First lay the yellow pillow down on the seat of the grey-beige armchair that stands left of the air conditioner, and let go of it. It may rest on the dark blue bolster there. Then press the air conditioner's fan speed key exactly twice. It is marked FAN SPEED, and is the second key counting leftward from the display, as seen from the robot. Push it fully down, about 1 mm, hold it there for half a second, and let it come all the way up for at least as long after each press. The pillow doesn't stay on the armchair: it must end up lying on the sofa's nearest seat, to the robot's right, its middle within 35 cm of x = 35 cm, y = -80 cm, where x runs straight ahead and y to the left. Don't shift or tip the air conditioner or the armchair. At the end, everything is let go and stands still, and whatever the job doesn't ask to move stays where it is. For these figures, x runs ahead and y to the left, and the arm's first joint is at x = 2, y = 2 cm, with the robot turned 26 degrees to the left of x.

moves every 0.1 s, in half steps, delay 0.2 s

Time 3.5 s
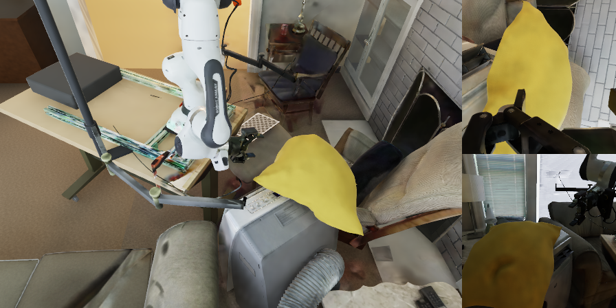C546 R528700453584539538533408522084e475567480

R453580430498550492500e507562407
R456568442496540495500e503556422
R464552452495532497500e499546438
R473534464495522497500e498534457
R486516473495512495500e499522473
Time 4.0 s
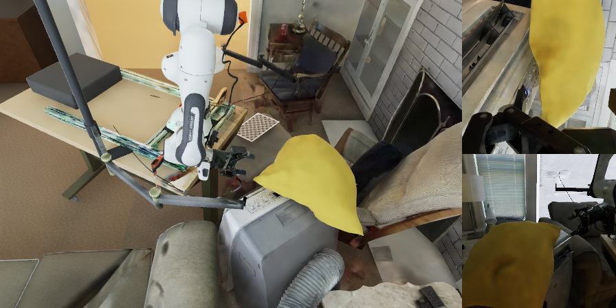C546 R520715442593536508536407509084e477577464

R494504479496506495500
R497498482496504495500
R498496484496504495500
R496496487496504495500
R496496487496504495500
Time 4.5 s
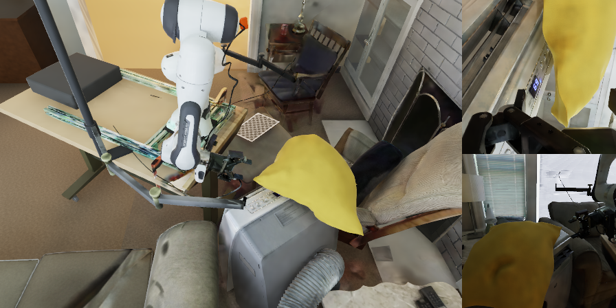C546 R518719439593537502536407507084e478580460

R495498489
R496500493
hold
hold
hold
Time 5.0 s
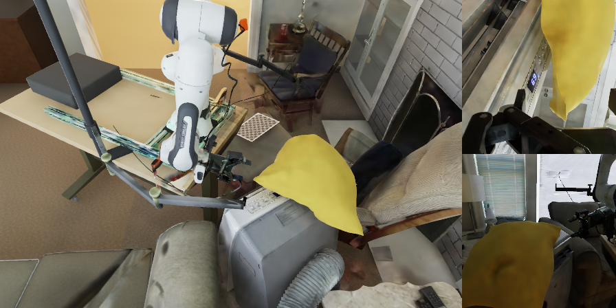C546 R518719438594535500534406508084e477581459

hold
hold
R524498497
R546498495
R574500491
R597504489
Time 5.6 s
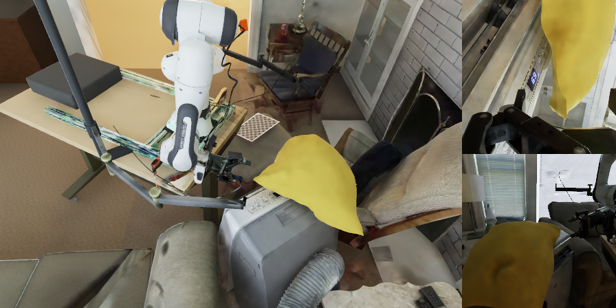C546 R518719437594534499534406508084e478581458

R601508488501496504500
R598514487504496507500
R576516489507496509500
R556516491507498509500
R532514495507498509460
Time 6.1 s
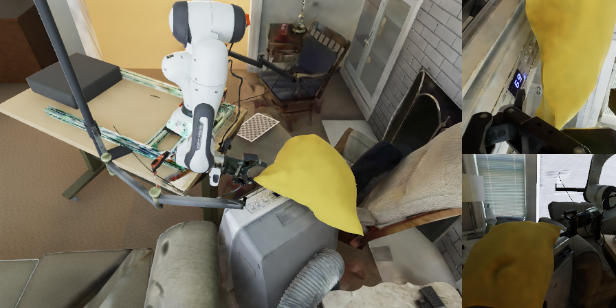C546 R535718434595532498532406511084e483582460

R514512498506500507460
R504508501506500507460
R502504501506500507460
R503498503506500507460
R505492503505500505460
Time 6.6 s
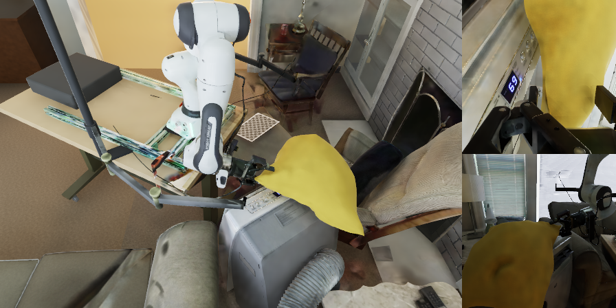C546 R540719433595532499532406511057e486582460

R505484503507500504460
R505474503507500504463
R505452503507500502464
R503430503506498500464
R502400506506498498490
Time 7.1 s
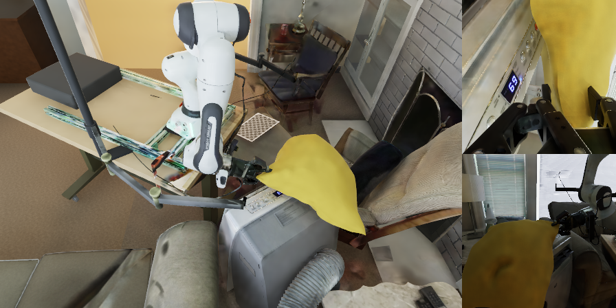C546 R540718432595532499532406511037e486582461

R498378509507500496490
R492364508507502496490
R483356507507504496466
R476364503505506496467
R468372497503508495467
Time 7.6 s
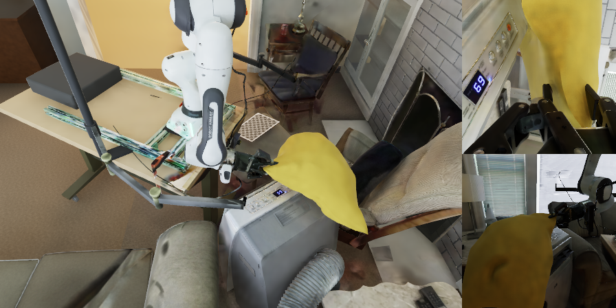C546 R544706433596529503528405510034e482575469

R474402503505506495490
R487432512505504496490
R495456518508502498490
R499468519508500498490
R501472516508500498490
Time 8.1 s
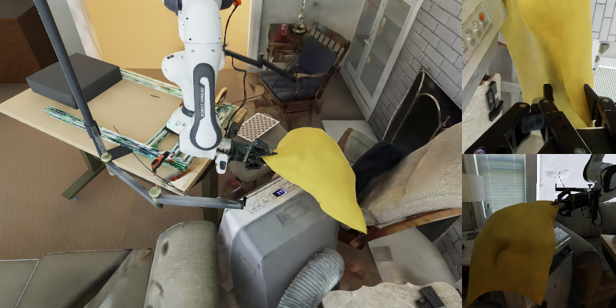C546 R540692431596527500527404511032e475567481

R500472515506500498490
R499472513
R500476508
R501482502
R499488498
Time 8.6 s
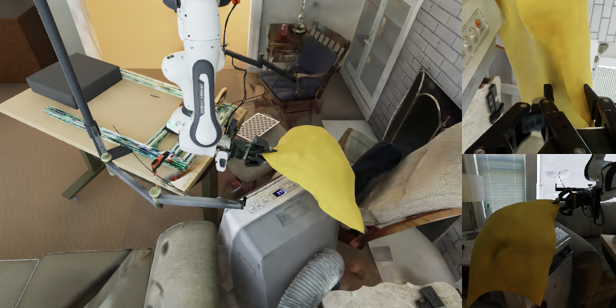C546 R540690433596527501527404508032e474566483

R501496496
hold
R501504498
R501504498
R501504498
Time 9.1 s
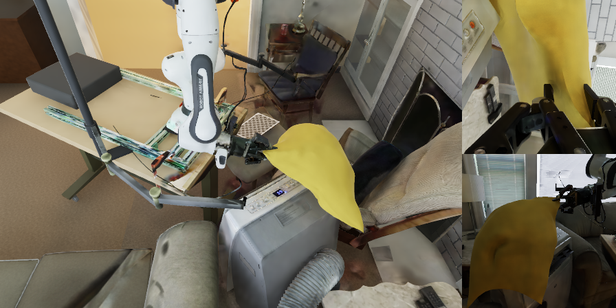C546 R540688433596527501526404508032e473565486

R501504498
R501504498
R501504498
R501504498
R501504498
R518498491501496502490
R535490484501492504490
R563478472502484508490
R586466465503480510490
R615450459502474516490
R637438455501472518490
R653422453498472523490
R663408452497474526490
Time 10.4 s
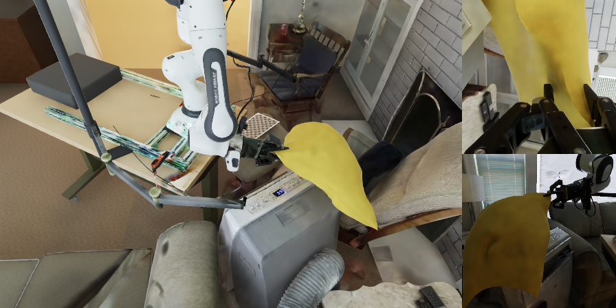C546 R552683428595531510530405510032e475565487

R666398453494478529490
R666390455490482532490
R663384460487488535490
R662380463483492536490
R663376466480498539490
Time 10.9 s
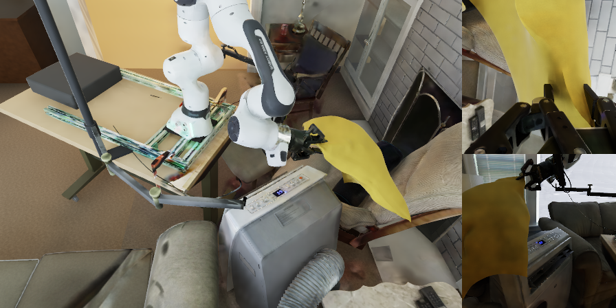C546 R580666421585547524543412518032e480565489

R666376470478502539490
R666382478475508538490
R667390486474514539490
R661406504475520536490
R657416520476524534490
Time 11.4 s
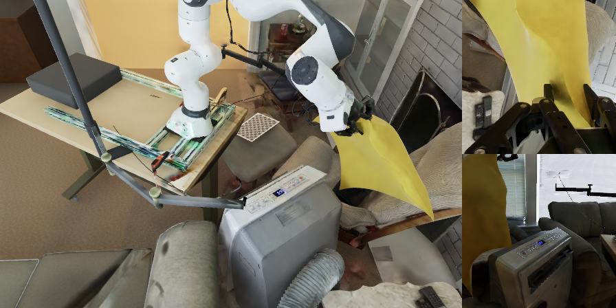C546 R606643419567571520565430530032e486566492

R649430541479528529490
R642438560480532526490
R624452579484538525490
R607462592487542527490
R587472602489548526490
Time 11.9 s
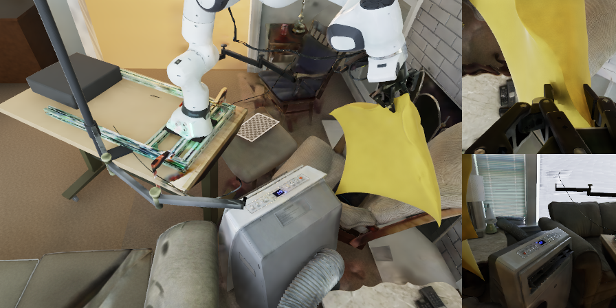C546 R628630428548588500585454526032e495569493

R572478607488554524490
R554488609491562521490
R540494611493566519490
R521506610497570518490
R508514610499572517490
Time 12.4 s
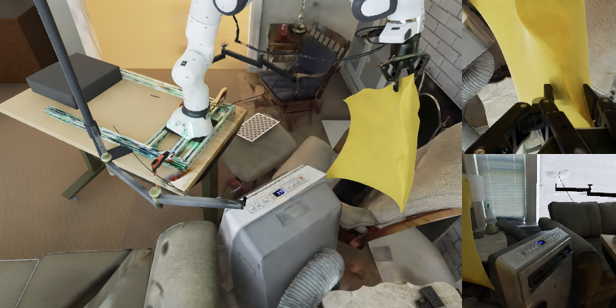C546 R637629449525595483596474495032e505573499

R493526608502570516490
R485536608505570517490
R472550606507568519490
R463560606512566521490
R459578605519564522490
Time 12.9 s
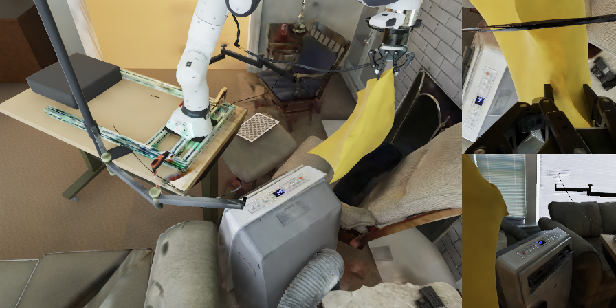C546 R631635470501598480585489448032e511576505

R455590606525564522490
R452604595531562520490
R448618587535562521490
R444628574540560518490
R443634564544560515490
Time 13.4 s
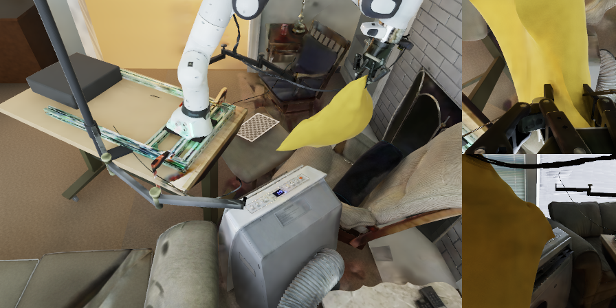C546 R620652486479598498553510416032e515579506

R449636554546560508490
R454636550548560501490
R455632548549562497490
R453628548548562495490
R452620549547562491490
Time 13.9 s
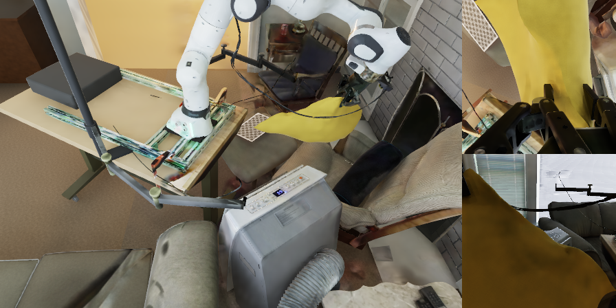C546 R608678494474590535514539409032e515579502

R450614550546562487490
R446610553544562479490
R442608554543562475490
R436608560538562473490
R430610561532562472490
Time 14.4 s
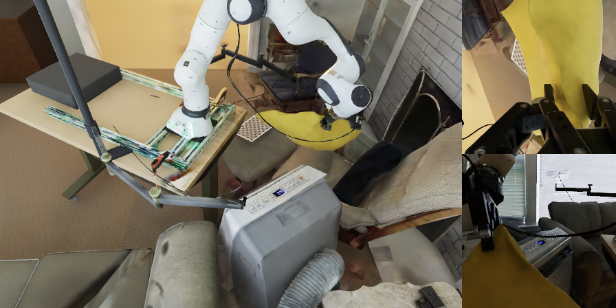C546 R598704500499574567479566427031e514580497

R424616563524560475490
R420622562518558476490
R418624563511554480490
R419624560506552484490
R428618556501548487490
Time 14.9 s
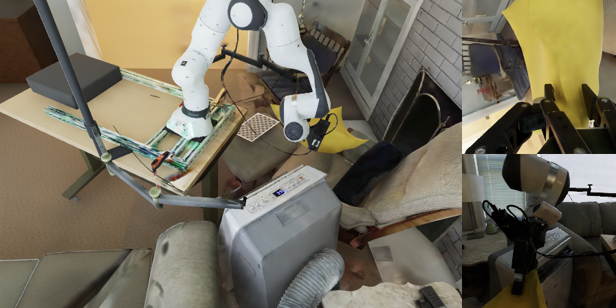C546 R585726512539555574465583456030e516583494

R436612551497542488490
R448600544495536489490
R456590537495532489490
R464576529495526489490
R469564523493522491490
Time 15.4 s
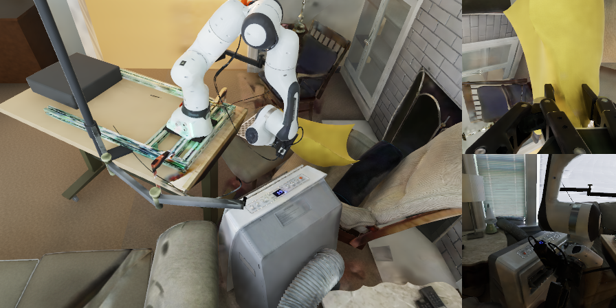C546 R573748521563552558456585471030e526594490

R480540516493514491490e525548493
R487520512496506493490
R491508507495500495490
R493502504495498495490
R495500504495498495490
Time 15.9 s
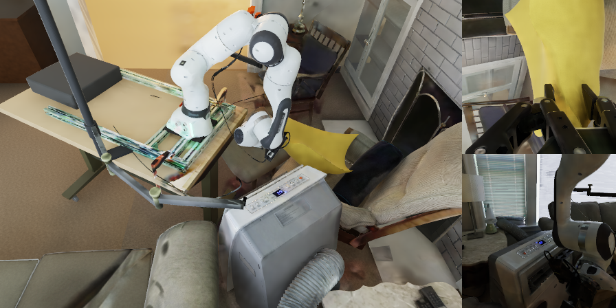C546 R569758525571551549455586476030e532604488

R495500504495498495490
R493500504495498497490
R491500507
R492500508
R492500508
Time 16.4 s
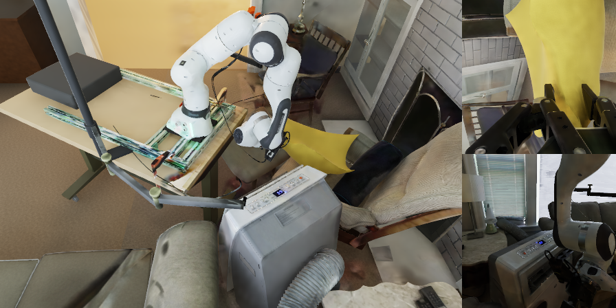C546 R569758524572551548456586474030e532605487

R496500507
R497500505
R499500504
hold
hold
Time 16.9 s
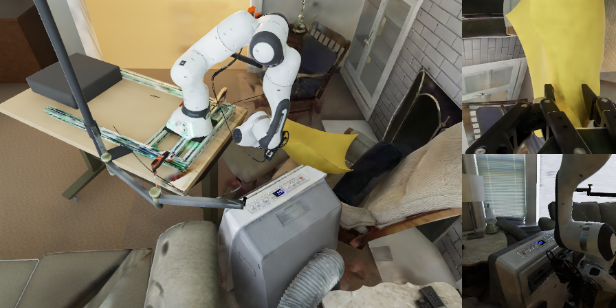C546 R568758525572551548457586474030e532606487

R508518500500500494490
R516534498501500487490
R524562495503502481490
R530586487502502477490
R527610484503502474490
R524622483503502474490
R517622487502502479490
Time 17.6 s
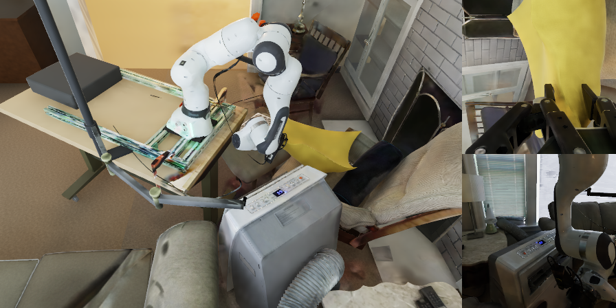C546 R571763526576543548465590475030e535615486

R512618490502500485490e506652463
R508594492503498489490e497616468
R510576491
R512556490
R510540493
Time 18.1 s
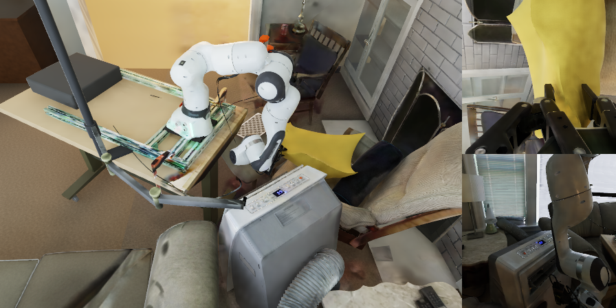C546 R572780525582534547475594476030e539638482

R511526495501498502540
R510520493501498502540
R509516493501498502540
R504516491501498504540
R488512479502498506536
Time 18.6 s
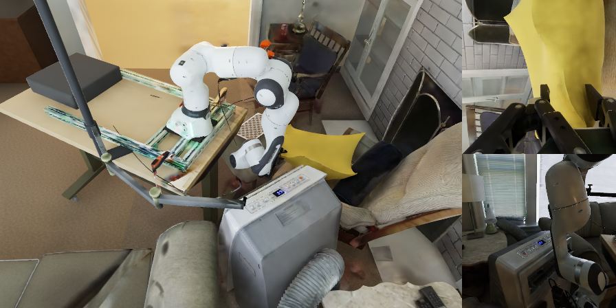C546 R573784524582533547476594476043e539643481

R476508465500500508527
R446498455501494518517
R422486451499488527508
R388476480493470541500
R367468508486454554500e500370537
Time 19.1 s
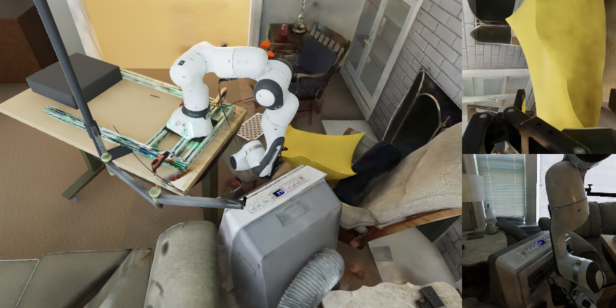C546 R572784522581533548477594475085e538641480

R363458524472436556500e504348574
R367448529460422551500
R394438501450414531500
R418432473446410513500
R448426440445410495500
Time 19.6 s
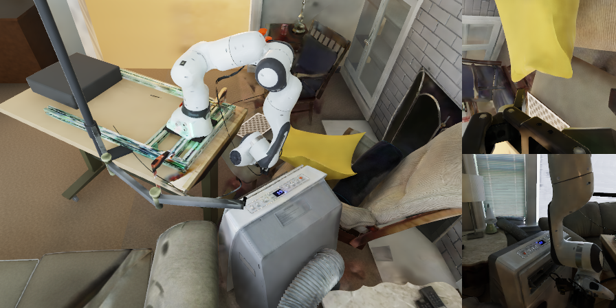C546 R551779525552556565468583454085e538625485

R466426416446410480500
R482422399448410469482
R489422389450410464482
R496418385452410462470e438398522
R500416384452410462481e433400519
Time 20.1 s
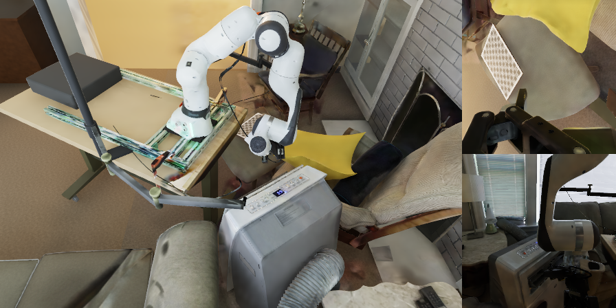C546 R545767517519573566513565425076e534604501

R504410382450412462474
R507406379448412463484
R511404378446412463471
R516402379447410465480
R521404376447410467474
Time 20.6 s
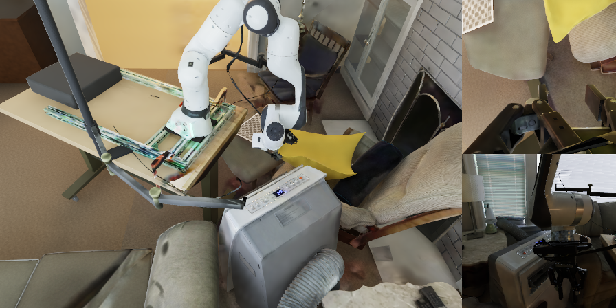C546 R547754498504586551569534436038e524588504

R524406373447410467484
R529412367448410469478
R532416364448410471487
R534424364448412477495
R535432365449416481500
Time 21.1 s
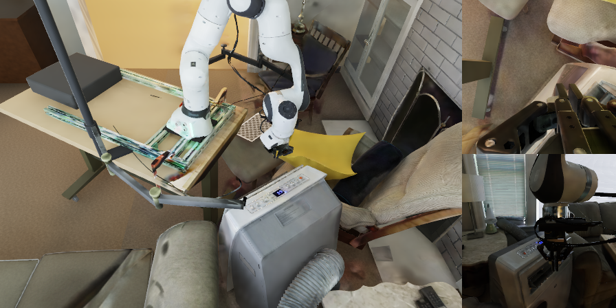C546 R552739477500597524598504483003e513577506

R536442376453424486500
R535450382454432492500
R533458395459442495500
R535464403462448496500
R534470415468458497500
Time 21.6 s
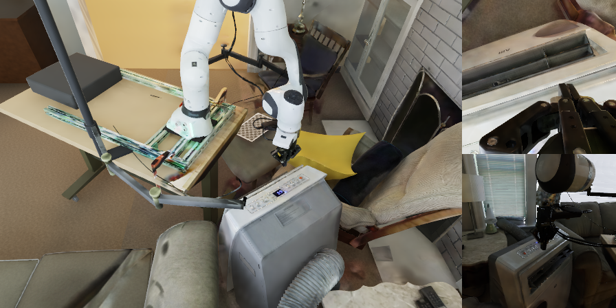C546 R557729456502600499594498534000e508574505

R534476422470466496500
R530482437476478496500
R526488451481488497500
R523490462484494496500
R521490465486496496500
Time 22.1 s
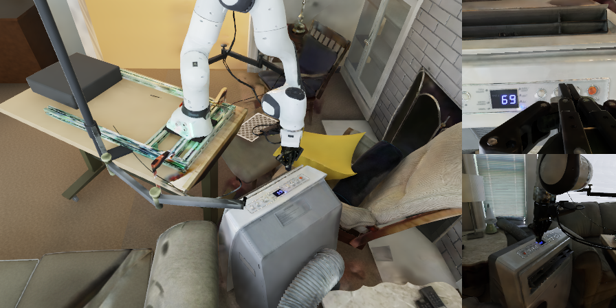C546 R559726447504599487583503555000e508574506

R522490467488498495500
R522488467488498495500
R517490472491500496500
R512494482493500498500
R506498490
